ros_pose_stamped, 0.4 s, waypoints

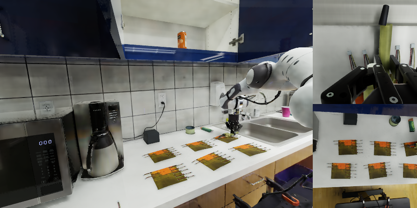R 613 -462 18, 0 0 -100, -100 1 0, 18. Camera -46 487 424, 91 -39 -13, -40 -91 -5
pose: {position: {x: 0.6126, y: -0.4624, z: 0.0184}, orientation: {x: 0.704, y: -0.710, z: -0.001, w: 0.001}}
gripper: {position: 0.0183}

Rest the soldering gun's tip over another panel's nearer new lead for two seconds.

pose: {position: {x: 0.5903, y: -0.4635, z: 0.0484}, orientation: {x: 0.700, y: -0.714, z: -0.005, w: -0.001}}
gripper: {position: 0.0001}
